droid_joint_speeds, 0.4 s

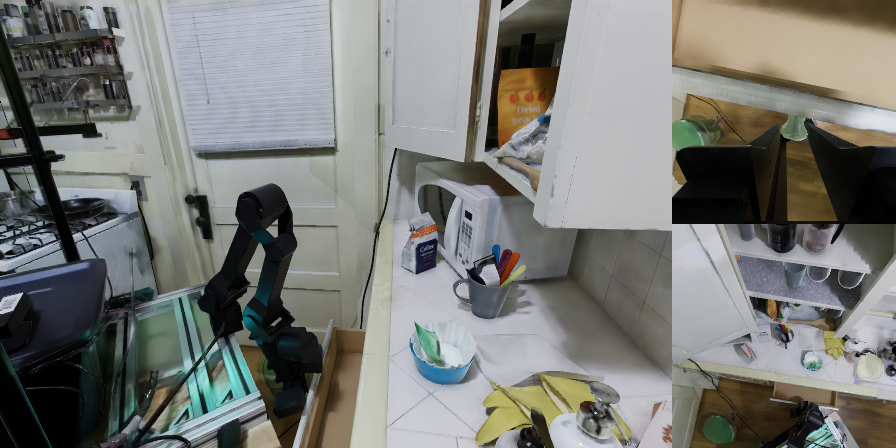R joints -60 124 11 39 -11 -31, 120 -148 -138, 29 -14 -95, -47 -88 -2, 28. Camera -73 -691 510, 45 82 -36, 87 -50 -4

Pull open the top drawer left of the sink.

[0.00, -0.08, -0.03, -0.14, 0.06, -0.03, 0.49]
